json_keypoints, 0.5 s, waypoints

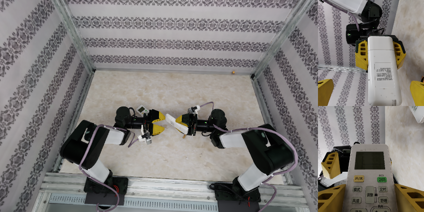R 266 -23 155, 7 99 -7, -6 -7 -100, 53. L 254 52 177, 2 -100 -2, -10 1 -99, 92. Camera -88 45 872, 53 3 -85, 5 -100 -1
{"right": {"points": [258.0, -142.2, 163.7, 268.7, -20.3, 191.2, 264.1, -25.3, 118.5]}, "left": {"points": [251.4, 171.8, 178.8, 248.6, 52.5, 121.4, 260.1, 51.1, 232.6]}}

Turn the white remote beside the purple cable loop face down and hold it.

{"right": {"points": [254.5, -146.0, 178.2, 254.3, -25.7, 206.0, 253.2, -26.3, 148.2]}, "left": {"points": [246.3, 166.2, 177.1, 241.5, 46.7, 119.9, 244.1, 45.8, 232.6]}}
